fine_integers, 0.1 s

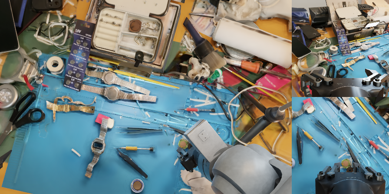R 436 -73 13, 15 25 -96, 87 -50 1, 32. L 306 324 124, 79 -24 -57, -29 -96 0, 103. Camera 355 0 770, 21 7 -98, 34 -94 0
43587,-7251,1263,-25740,-14881,-3955,3181,30624,32435,12440,26431,-3842,13798,10320

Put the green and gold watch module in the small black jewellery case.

43478,-7337,1061,-25724,-14873,-3811,1562,30624,32435,12440,26431,-3842,13798,10320
